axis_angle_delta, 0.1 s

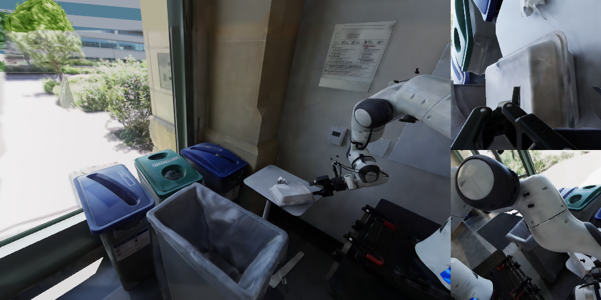R 472 -272 66, 73 48 -49, -29 -43 -86, 76. Camera 198 686 698, 65 -61 -44, -66 -75 6

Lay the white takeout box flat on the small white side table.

position: -1.6 0.5 1.8; rotation: -0.40 0.61 -0.68 5.5
